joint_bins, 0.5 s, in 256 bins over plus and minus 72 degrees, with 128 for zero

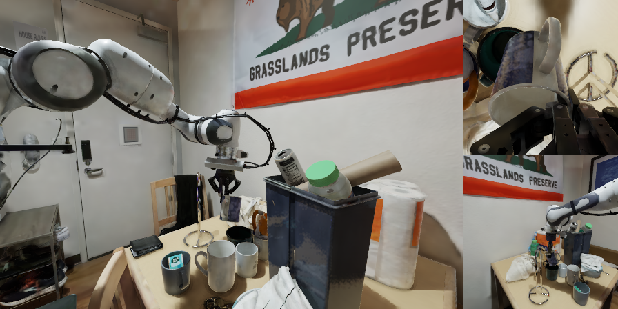R joints 1 29 9 -87 0 113 -34, 674 116 216, -5 8 -100, -66 74 9, 8. Camera 248 -463 481, 63 77 -12, 78 -63 0

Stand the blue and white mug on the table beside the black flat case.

120 100 141 78 152 154 73 1
